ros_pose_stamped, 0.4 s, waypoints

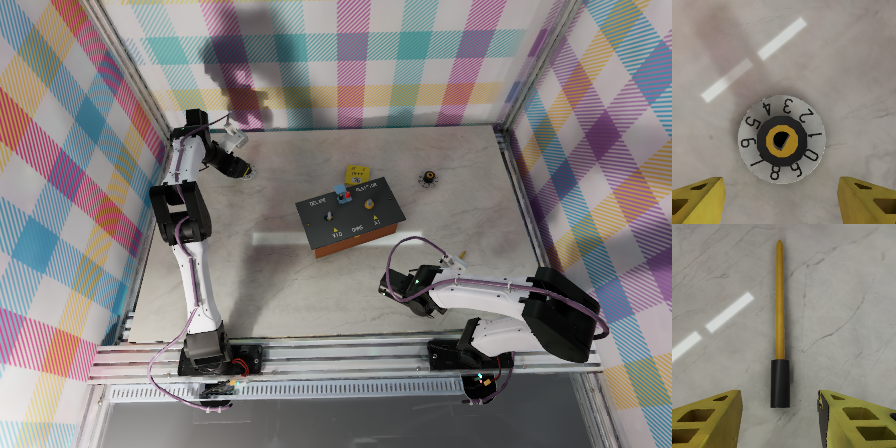R 169 -249 55, 50 -46 -73, -68 -74 0, 39. L 568 319 58, 37 -33 -87, -64 -77 2, 56. Camera -162 21 959, 49 -1 -87, -2 -100 -1
right_pose: {position: {x: 0.1689, y: -0.2489, z: 0.0546}, orientation: {x: 0.866, y: -0.337, z: 0.343, w: 0.134}}
right_gripper: {position: 0.0391}
left_pose: {position: {x: 0.5684, y: 0.3185, z: 0.0584}, orientation: {x: 0.909, y: -0.329, z: 0.236, w: 0.094}}
left_gripper: {position: 0.0559}

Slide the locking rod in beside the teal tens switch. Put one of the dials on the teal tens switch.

right_pose: {position: {x: 0.1724, y: -0.2503, z: 0.0236}, orientation: {x: 0.868, y: -0.334, z: 0.342, w: 0.137}}
right_gripper: {position: 0.0383}
left_pose: {position: {x: 0.5817, y: 0.3075, z: 0.0354}, orientation: {x: 0.910, y: -0.324, z: 0.243, w: 0.086}}
left_gripper: {position: 0.0563}
